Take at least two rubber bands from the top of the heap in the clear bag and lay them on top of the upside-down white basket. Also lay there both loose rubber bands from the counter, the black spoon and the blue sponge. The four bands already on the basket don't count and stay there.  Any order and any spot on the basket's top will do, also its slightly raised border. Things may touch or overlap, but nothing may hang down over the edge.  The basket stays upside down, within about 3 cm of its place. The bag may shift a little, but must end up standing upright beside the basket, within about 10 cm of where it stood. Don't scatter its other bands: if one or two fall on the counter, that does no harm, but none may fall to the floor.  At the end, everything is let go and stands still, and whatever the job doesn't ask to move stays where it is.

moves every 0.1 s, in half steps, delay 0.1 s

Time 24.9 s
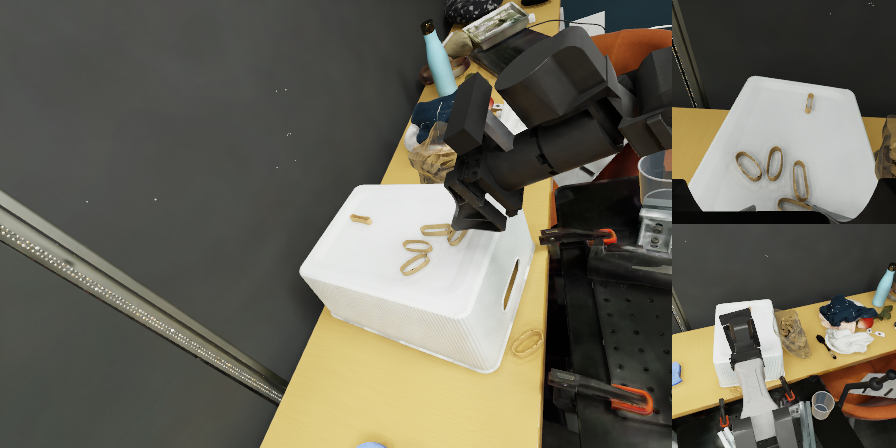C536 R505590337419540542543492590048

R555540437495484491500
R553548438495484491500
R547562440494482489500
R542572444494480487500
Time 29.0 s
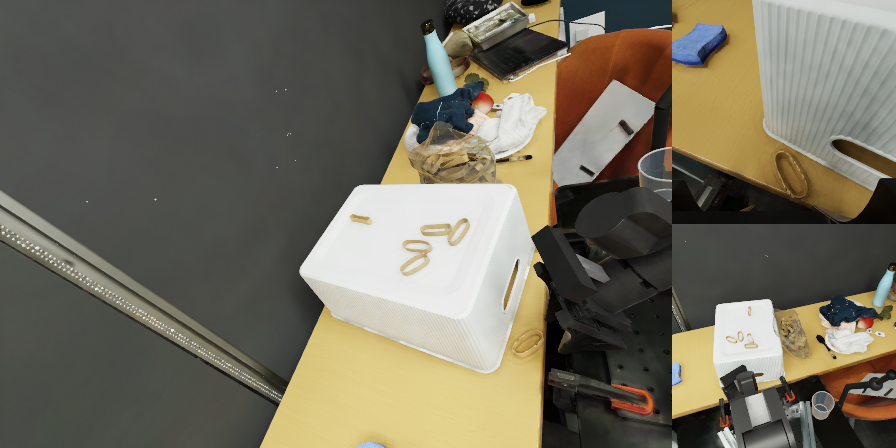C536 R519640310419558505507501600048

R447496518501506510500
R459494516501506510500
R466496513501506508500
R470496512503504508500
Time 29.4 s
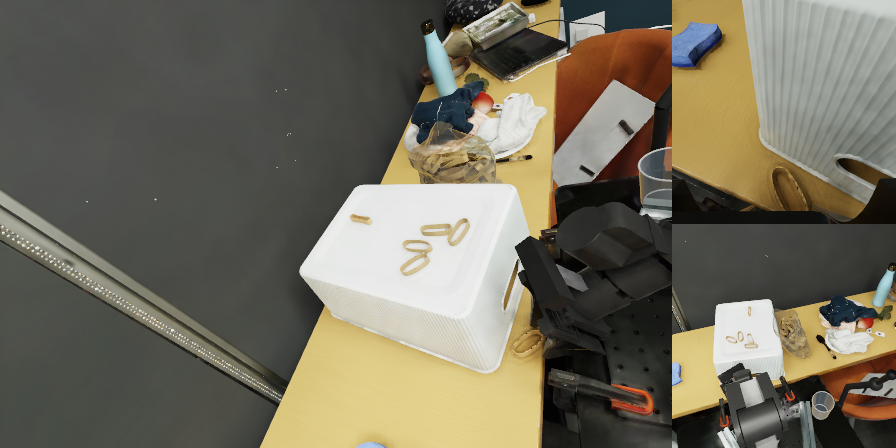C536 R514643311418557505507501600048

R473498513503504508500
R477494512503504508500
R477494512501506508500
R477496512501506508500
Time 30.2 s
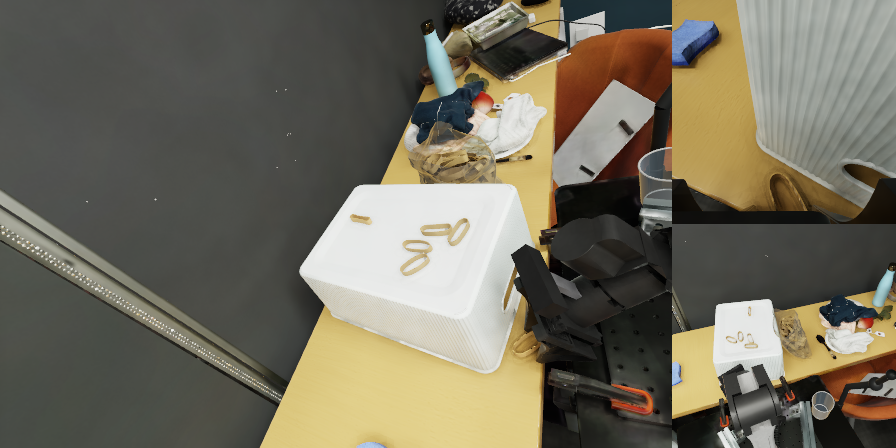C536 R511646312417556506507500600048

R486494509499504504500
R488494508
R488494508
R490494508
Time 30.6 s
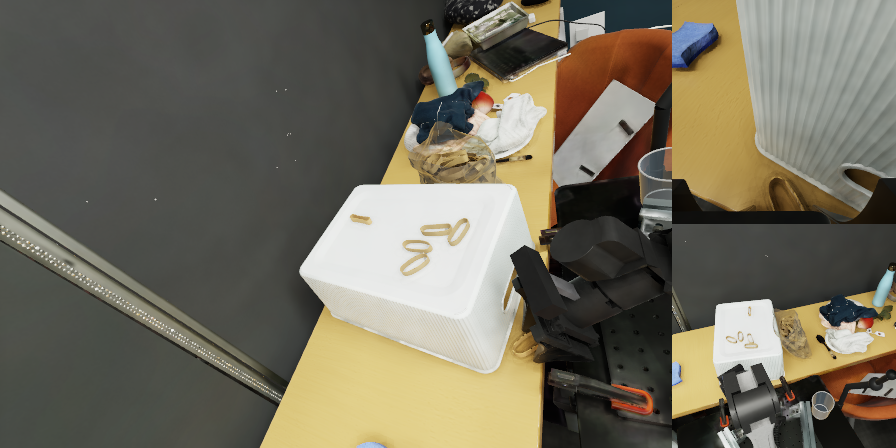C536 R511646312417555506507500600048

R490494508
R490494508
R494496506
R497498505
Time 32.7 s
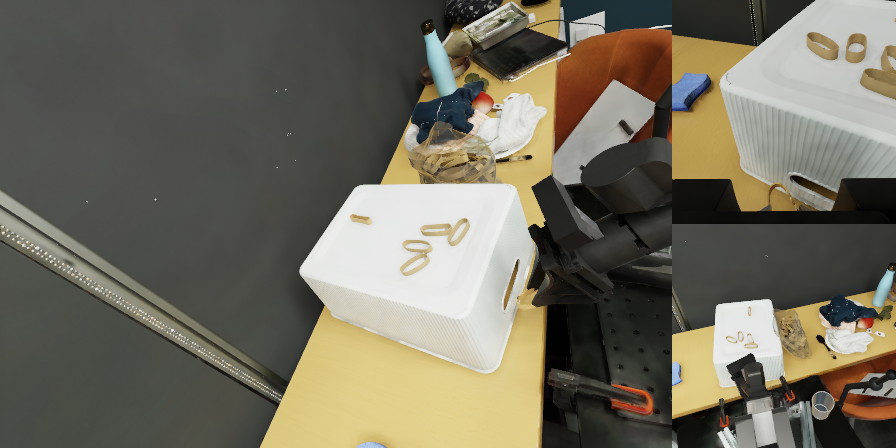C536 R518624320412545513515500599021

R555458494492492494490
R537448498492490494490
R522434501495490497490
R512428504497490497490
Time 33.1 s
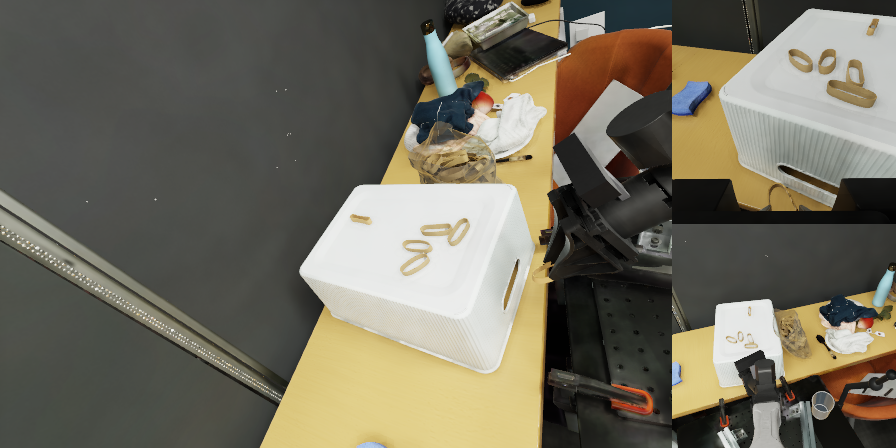C536 R525615323412545513516502599021

R510430505497492497490
R508434510496492495490
R504438518496494493490
R494448527495494491490
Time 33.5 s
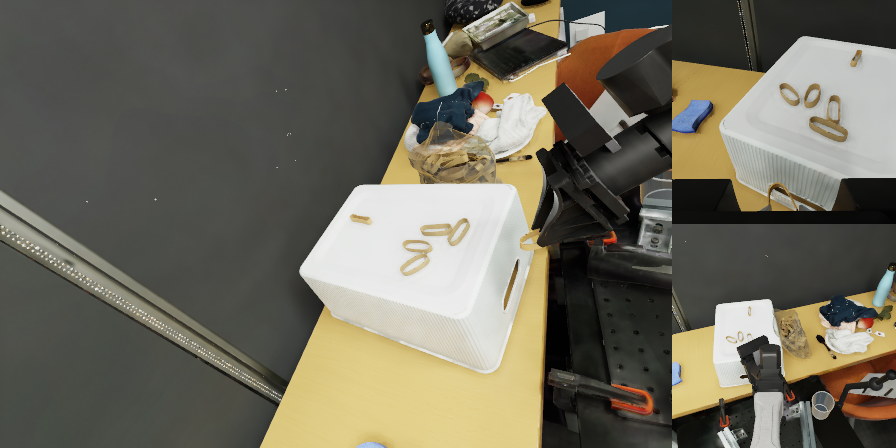C536 R524601327411544513516502599021

R487462536494494489490
R481478544494494489490
R477488550496496489490
R469494553499496490490
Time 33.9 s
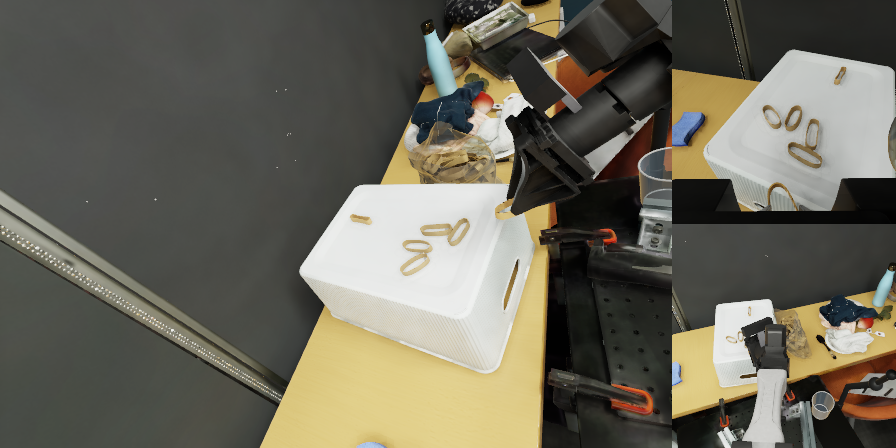C536 R520593336412546513516503599021

R466496556499496492490
R463500559501496491490
R464502563501498491490
R461510561504498492490
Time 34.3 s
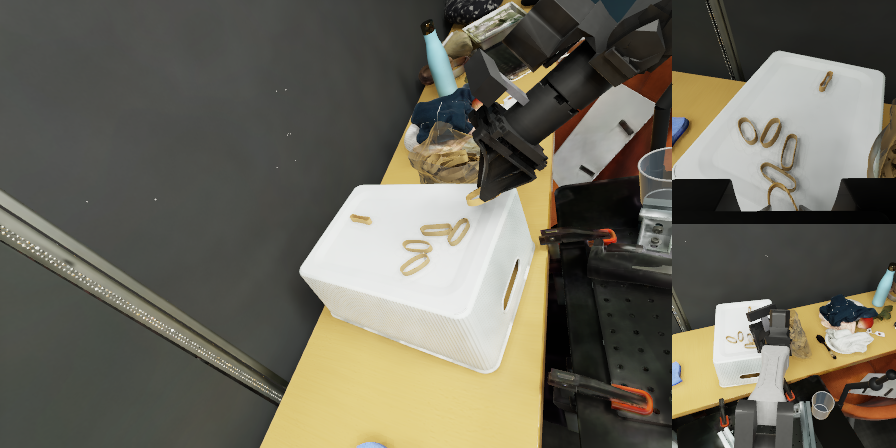C536 R513592347414550513517504599021

R465516558504498492490
R480516540504498492490
R487526532504500494490
R493530523504500494490
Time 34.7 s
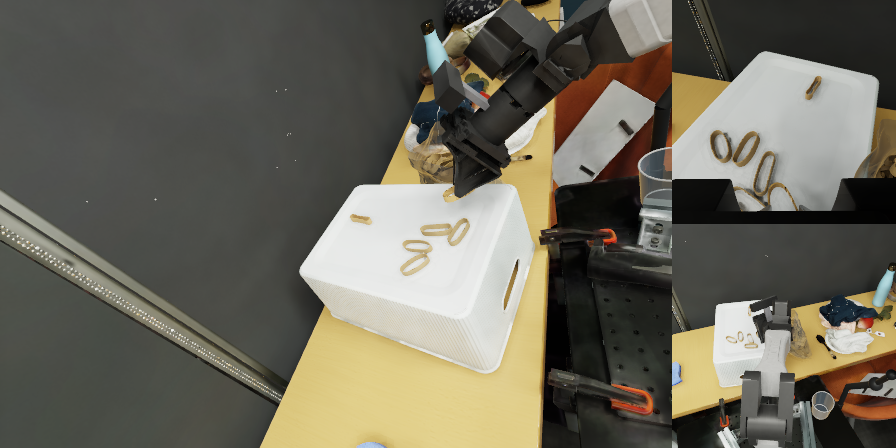C536 R507595355416553512516503599021

R490532527
R489528525
R491520522506500500490
R493510517509500503490
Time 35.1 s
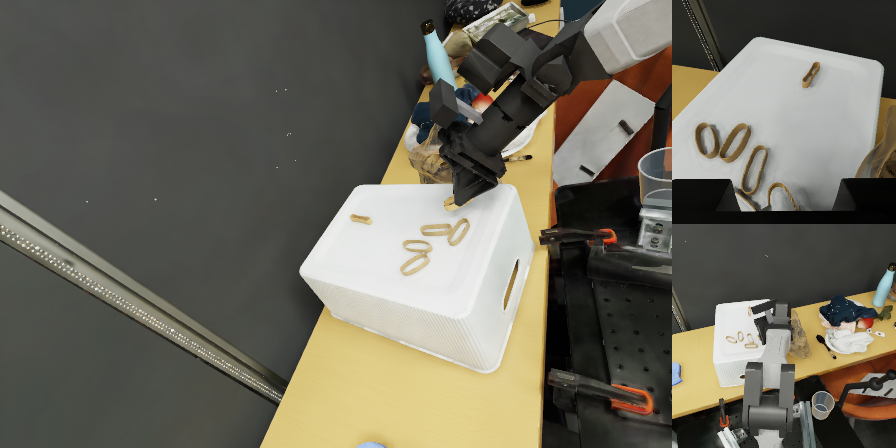C536 R506601357418556511517505598021

R495508516509500503490
R497516511507498502490
R500526506
R503536503
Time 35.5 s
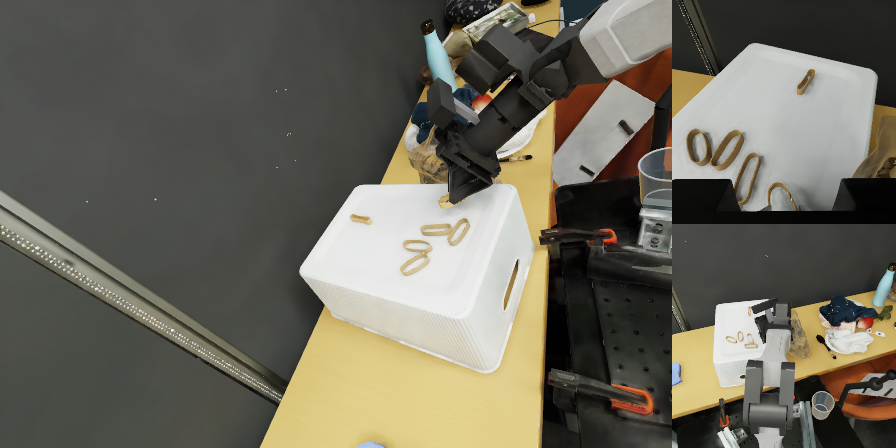C536 R504601359417553513517502599021

R505534503
R505526503
R505518503
R504514501
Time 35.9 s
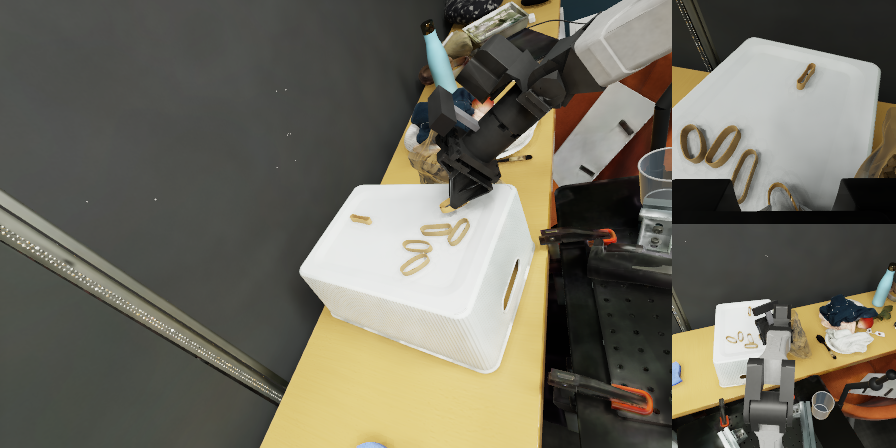C536 R504603360417554513517502599021

R506514500
R506512500
R504508501
hold
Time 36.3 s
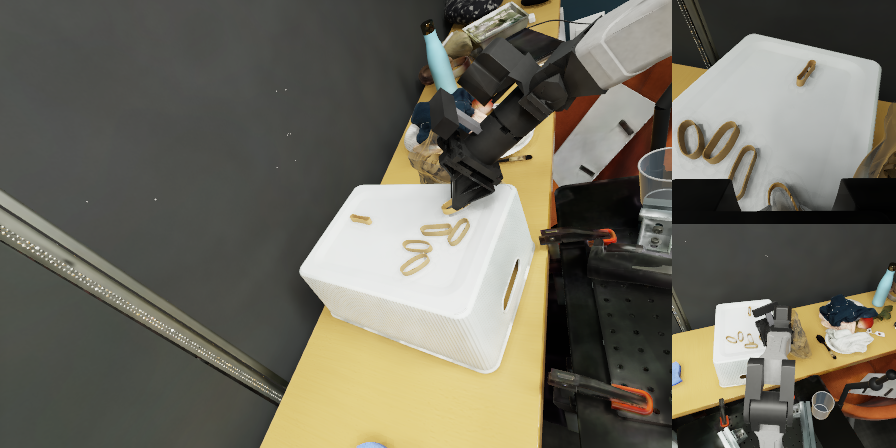C536 R504605360417554513516501599021

hold
hold
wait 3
R499500498500500500515
R499500496500500500515
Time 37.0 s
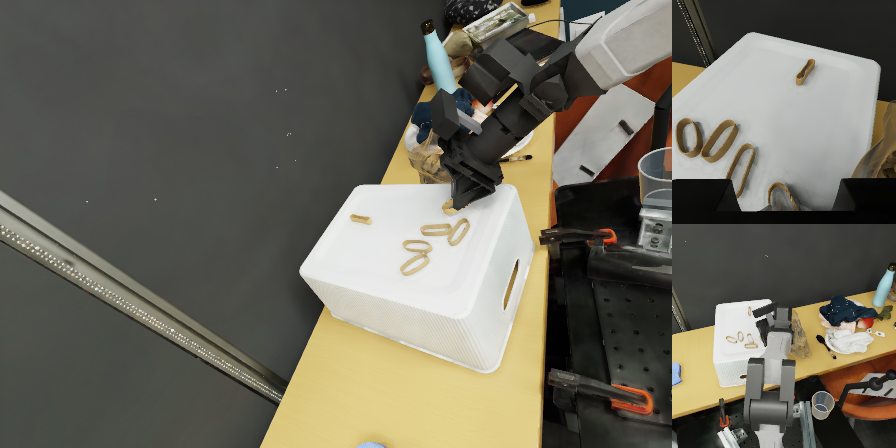C536 R504605360417554513516500599021

R499500498500500500514
hold
hold
hold
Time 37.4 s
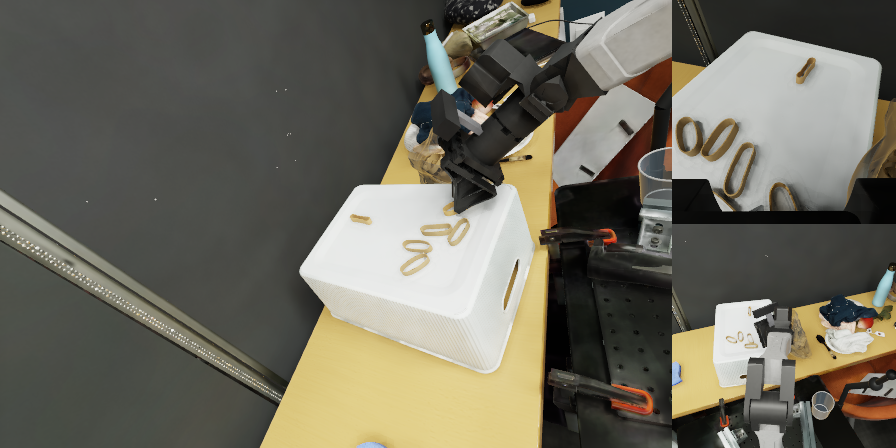C536 R505606360417555513516501599035

hold
R502474499
R504452499
R516428497
R525406498500502500500
R547404497
R566410495502504499500
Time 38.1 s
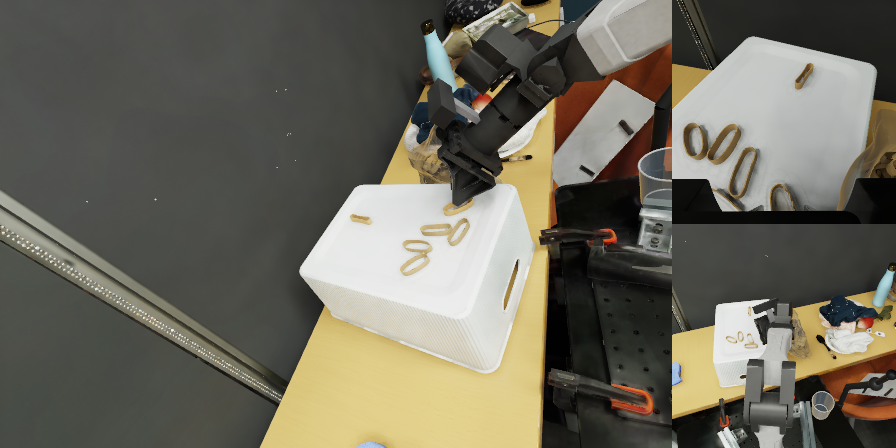C536 R506600360418555513517502599035

R582430494501504497500
R589448494500502494500
R587466501500502494500
R585476508499500492500
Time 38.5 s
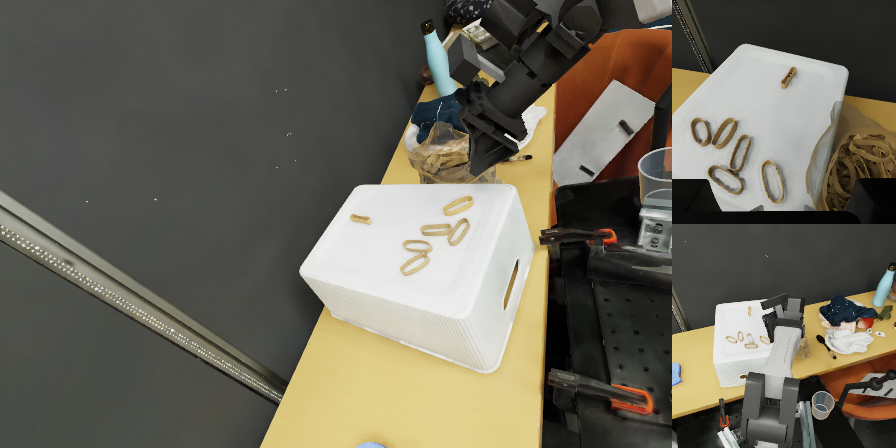C536 R518591362419556517521501598035

R578488518500500494500
R572496527500498494500
R561502537501498496500
R553510544501498496500
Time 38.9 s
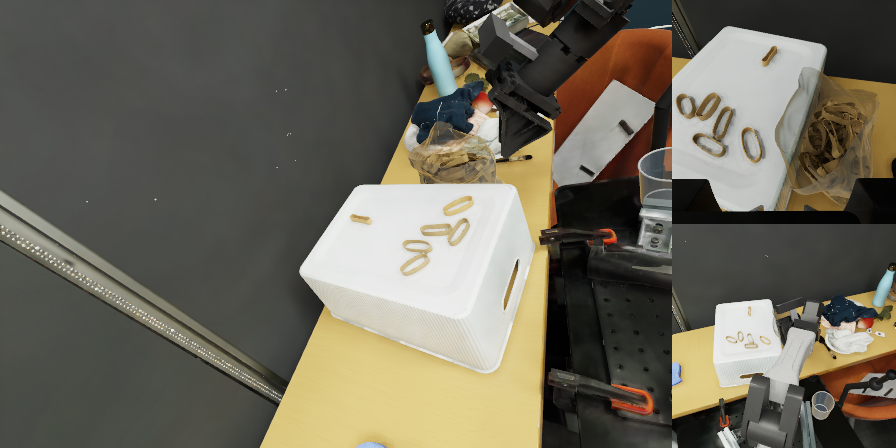C536 R531592367422560520525501597035

R544524549498496494500
R540532550496496495500
R539532552497498497500
R537530553
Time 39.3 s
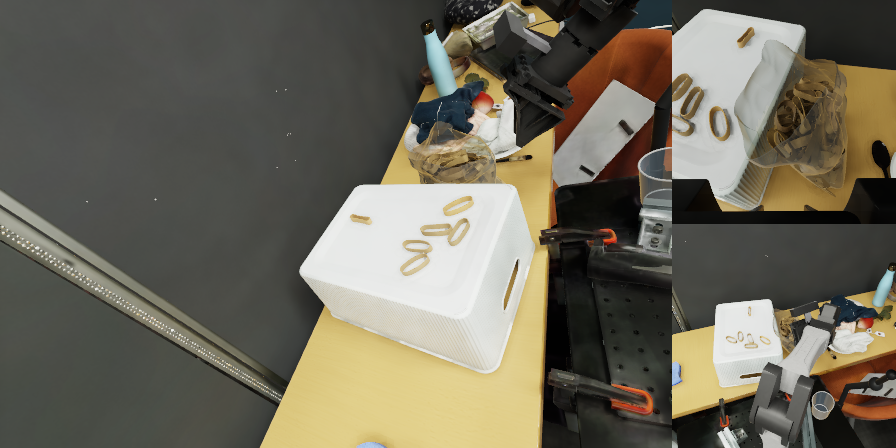C536 R538598376424562520526502596035

R535528554499498498500
R532528557
R530528558
R530530558502498499500
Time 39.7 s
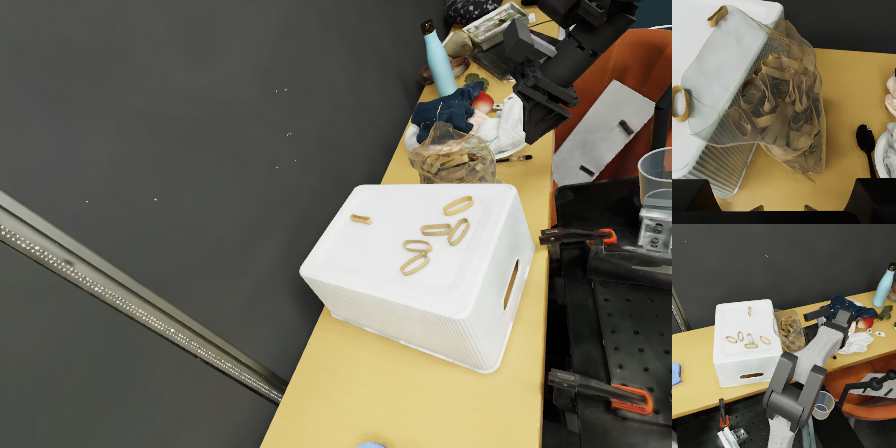C536 R545605386426564520528503596035

R530532558
R528534560500500500500
R525534561
R523536562
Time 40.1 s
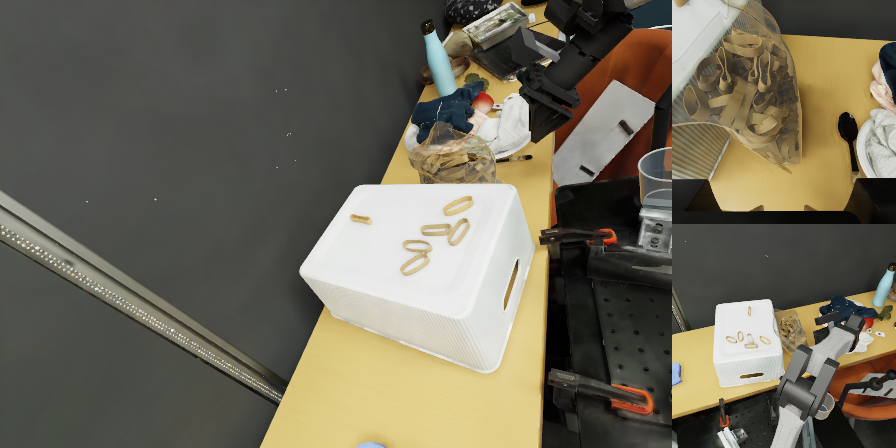C536 R550613396427565520529503596035

R518536561500500500500
R518538561
R516538562
R516540562502500499500
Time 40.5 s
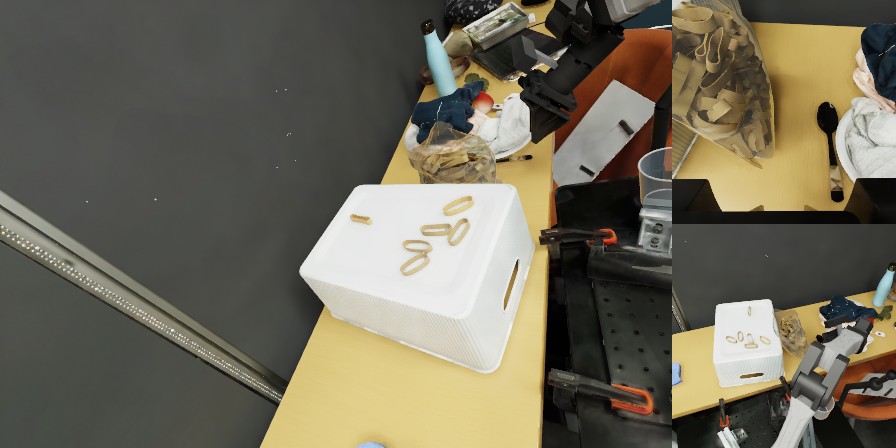C536 R553621406427565520530503595035

R511524540
R512520536
R510516537503502501500
R510518543
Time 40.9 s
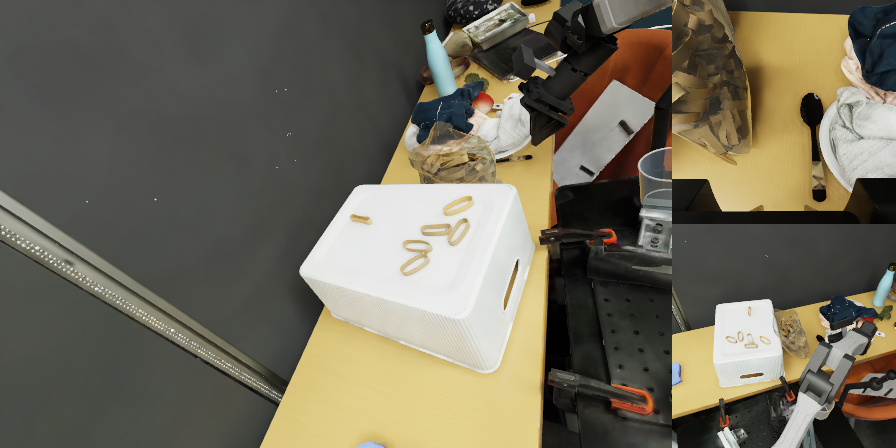C536 R555628413428566521530503595035

R510514530
R509512527
R508506525
R509504527
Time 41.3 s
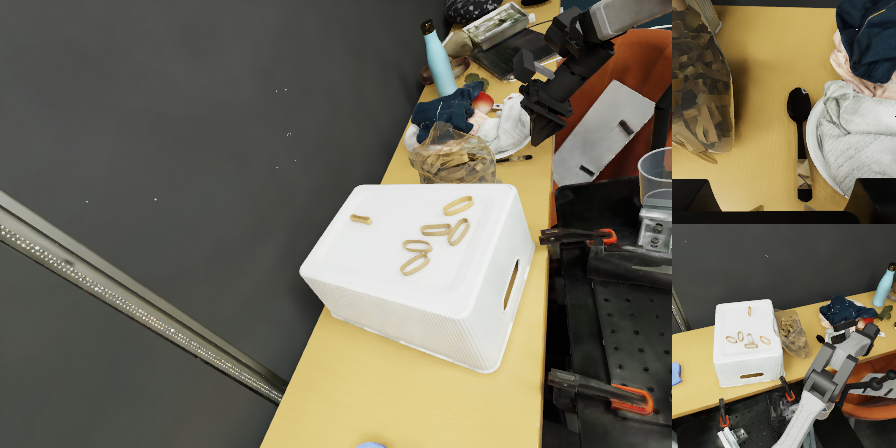C536 R556632417428566522531503595035

R508506523503500501500
R508508516
R507508515
R508508516
